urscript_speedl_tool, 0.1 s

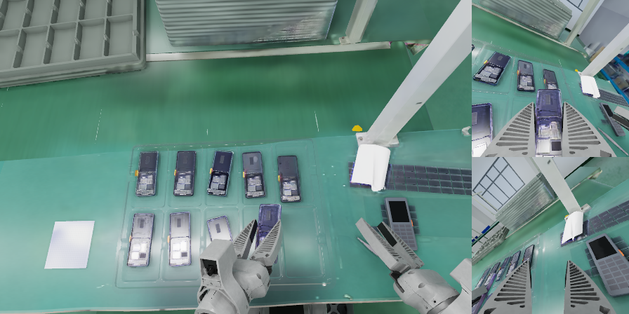R 266 652 107, -34 44 83, 80 61 0, 68. L 34 647 110, 40 57 72, 88 -45 -13, 50. Camera 732, -5 92 39, 100 5 0

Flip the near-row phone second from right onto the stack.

speedl(in_tool([-0.080, -0.155, 0.041, 0.66, 0.07, 1.03]), a=5) # right
rq_move(107) # right
speedl(in_tool([0.059, 0.022, 0.025, -0.81, 0.10, -1.12]), a=5) # left
rq_move(170) # left
